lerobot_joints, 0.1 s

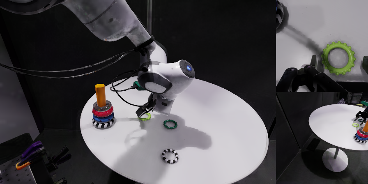R joints -20 43 7 -99 39 127 53, 632 -44 33, 4 58 -82, 100 -9 -1, 82. Camera 178 -483 491, 60 64 -48, 73 -69 -1
{"j1.pos": -20.5, "j2.pos": 43.1, "j3.pos": 7.0, "j4.pos": -98.8, "j5.pos": 39.1, "j6.pos": 126.8, "j7.pos": 52.9, "grip.pos": 93}

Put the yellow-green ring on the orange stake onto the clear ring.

{"j1.pos": -20.4, "j2.pos": 43.5, "j3.pos": 7.2, "j4.pos": -98.8, "j5.pos": 39.3, "j6.pos": 127.5, "j7.pos": 52.8, "grip.pos": 93}
